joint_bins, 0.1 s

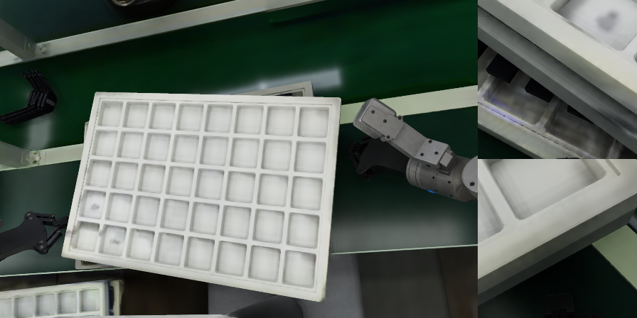R joints 5 80 -55 -103 47 -7 16, 330 -243 62, 47 62 -63, 80 -60 0, 0. L joints 66 67 -22 -97 -37 -18 -44, 243 341 58, 40 -68 -61, -86 -51 1, 0. Camera 126 -213 755, 28 24 -93, -4 -96 -26

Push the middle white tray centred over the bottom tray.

129 127 128 129 128 129 129 0 131 126 125 126 130 128 128 0
